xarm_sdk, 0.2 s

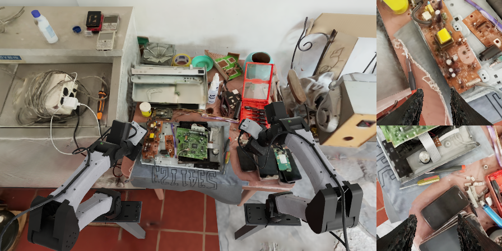R 231 -214 153, 22 35 -91, 85 -52 0, 49. L 245 241 100, 51 -16 -84, -51 -85 -15, 34. Camera -192 24 964, 53 0 -85, 2 -100 1
right.set_servo_cartesian([231.3, -214.1, 152.6, -179.9, -24.5, 58.4])
right.set_gripper_position(439)
left.set_servo_cartesian([244.6, 240.5, 100.3, -169.9, -31.2, -36.3])
left.set_gripper_position(307)

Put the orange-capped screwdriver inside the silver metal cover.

right.set_servo_cartesian([231.3, -213.9, 152.4, -179.9, -24.5, 58.5])
left.set_servo_cartesian([264.5, 279.4, 102.7, -165.2, -38.8, -16.7])
left.set_gripper_position(258)
